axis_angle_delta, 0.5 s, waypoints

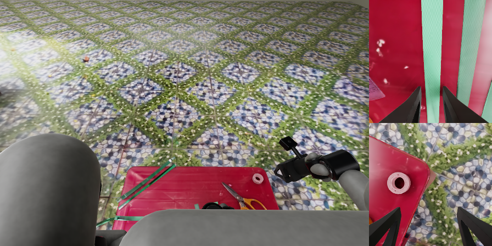R 425 -317 103, 40 17 -90, 41 -91 1, 65. L 222 -80 12, 1 1 -100, -16 99 0, 24. Base. Camera 63 60 733, 69 1 -72, 1 -100 0

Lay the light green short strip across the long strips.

right position: 0.1 0.0 0.0; rotation: 0.29 -0.94 -0.17 0.9; gripper: 6.6
left position: 0.1 -0.1 -0.2; rotation: 0.32 0.75 0.58 0.8; gripper: 0.8
base: 0.0 0.1 0.0
